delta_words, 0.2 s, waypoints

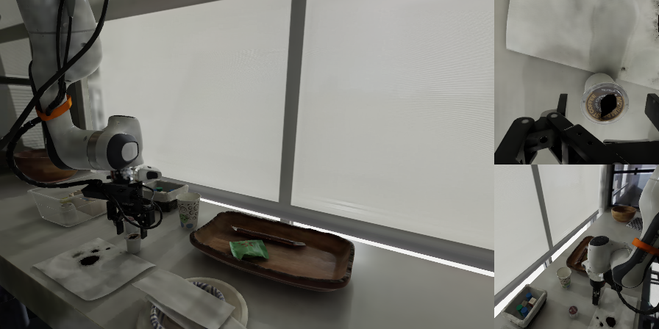R -329 390 694, 0 100 0, -97 0 25, 78. Camera 445, 1 23 97, 100 -4 0

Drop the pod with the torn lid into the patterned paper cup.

R right 3 down 11 away 5 cw 1
